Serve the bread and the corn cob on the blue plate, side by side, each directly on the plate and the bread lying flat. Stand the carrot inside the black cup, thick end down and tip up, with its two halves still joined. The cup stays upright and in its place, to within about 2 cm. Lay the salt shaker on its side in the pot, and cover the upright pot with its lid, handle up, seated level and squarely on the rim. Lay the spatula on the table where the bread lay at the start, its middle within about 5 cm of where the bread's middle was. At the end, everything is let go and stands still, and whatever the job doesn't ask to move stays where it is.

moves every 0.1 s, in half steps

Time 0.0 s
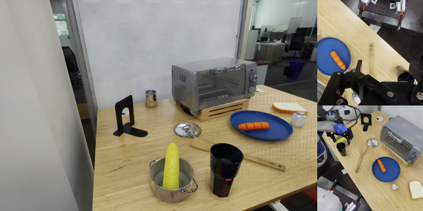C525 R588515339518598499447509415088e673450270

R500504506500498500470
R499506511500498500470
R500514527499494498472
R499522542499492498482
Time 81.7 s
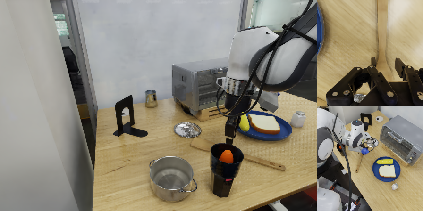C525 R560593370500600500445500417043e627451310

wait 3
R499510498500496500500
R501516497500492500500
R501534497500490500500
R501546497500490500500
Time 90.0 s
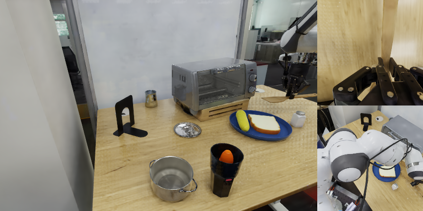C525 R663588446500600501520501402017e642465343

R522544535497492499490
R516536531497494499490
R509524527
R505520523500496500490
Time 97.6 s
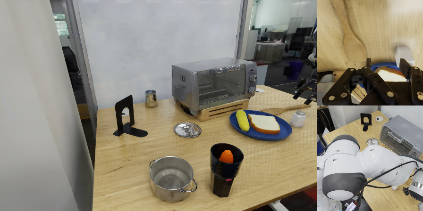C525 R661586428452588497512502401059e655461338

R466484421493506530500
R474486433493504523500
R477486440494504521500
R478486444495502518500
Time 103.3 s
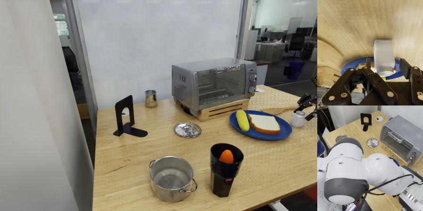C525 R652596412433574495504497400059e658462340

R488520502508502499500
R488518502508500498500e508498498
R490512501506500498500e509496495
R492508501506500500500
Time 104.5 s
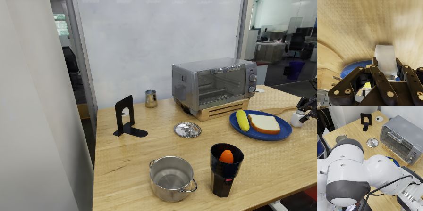C525 R651599412433575497505499400036e659463340

R498494501500502500465
R500498500500500500465
hold
hold
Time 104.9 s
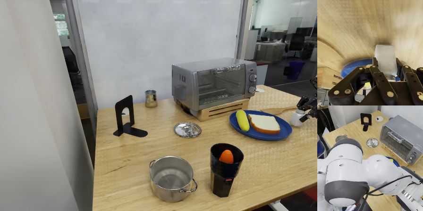C525 R650598412433574497504500400036e659462339

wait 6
R500496500
R500490500
R496474501497502499490
R490458503
R466436505492512494490
R438420503484520490490
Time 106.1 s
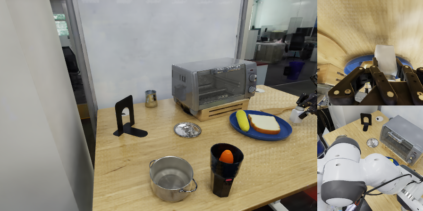C525 R649594414433575499500499400036e658460337

R416426493481524485490
R404440482480526483490
R407456473480524483490
R413468463477526482490
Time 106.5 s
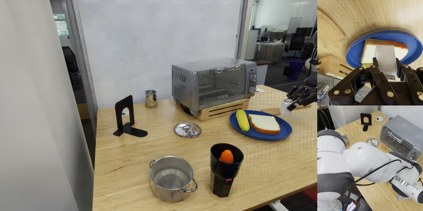C525 R634585414438578501488491401036e653454327

R418476459477526482490
R420478459479526481490
R419480457480528483490
R416480455480528483490
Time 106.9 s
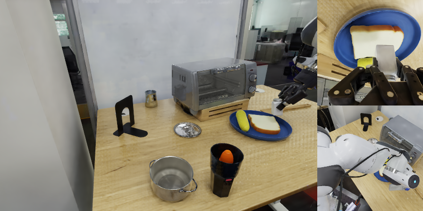C525 R621583410443582501474483405036e650451320

R420482454482528483490
R420484454482528483490
R420484454482528483490
R420484454482526483490
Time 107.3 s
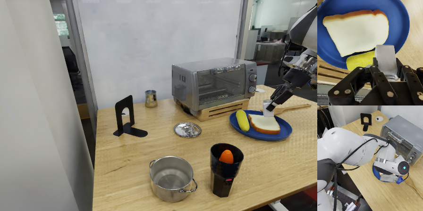C525 R608581404449586500460476412036e647449314

R420486454482526483490
R418486455482528483490
R421488456482528483490
R421490456482528483490
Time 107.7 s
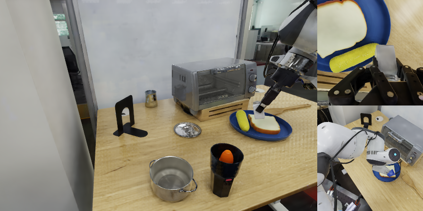C525 R595580398456590498447472420036e645448310

R421490456482528483490
R423492457482528483490
R421492456484530482490
R419492457484530482490
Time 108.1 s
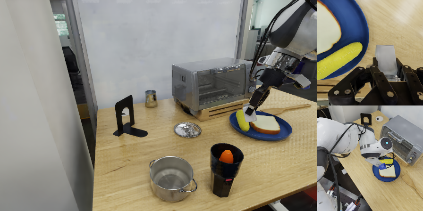C525 R583579391462592495434469431036e643447308

R420492459484528484490
R416492460482528485490
R414490462482530485490
R416492466482528485490
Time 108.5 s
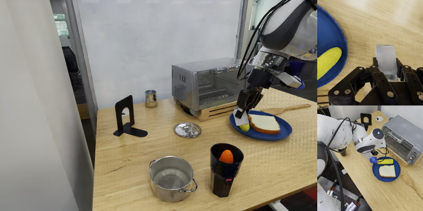C525 R571578383468594493423469444036e640447306

R413496463482528485490
R410500462480528483490
R412504461478528484490
R409504460478528484490
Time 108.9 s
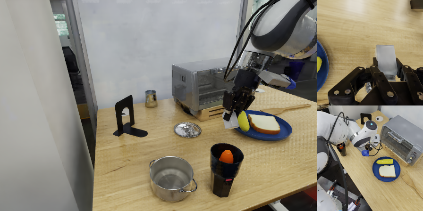C525 R558577376472596490414471457036e637448307

R409506460477528482490
R411506459477528482490
R411506457477528482490
R410506455477528482490
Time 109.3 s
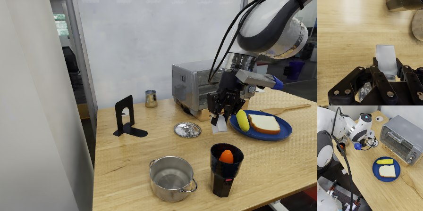C525 R546577369476596484408473473036e633450310

R413506457477526482490
R412508455477526482490
R412508455477528480490
R415510456479528479490
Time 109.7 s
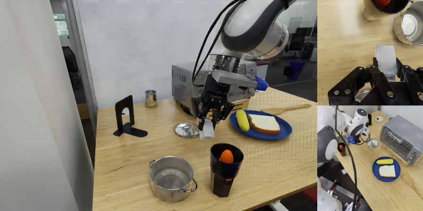C525 R534577361480595478404476488036e627452313

R414510454479528479490
R415512450479528479490
R417512451479526479490
R420514446481526479490
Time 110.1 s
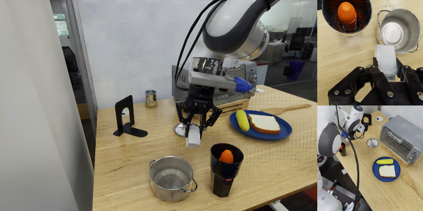C525 R523577354482594472402481502036e622455316

R424516445481526479490
R429516447481526479490
R446514463486520481490
R458514467486516483490
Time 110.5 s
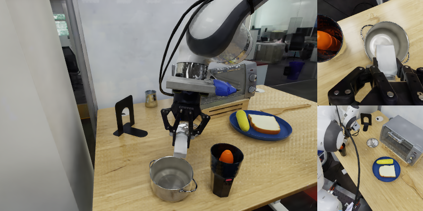C525 R513579345484593466402488515036e616459318

R467512469487514485490
R471512469489514487490
R473510469489512487490
R479508475491510490490
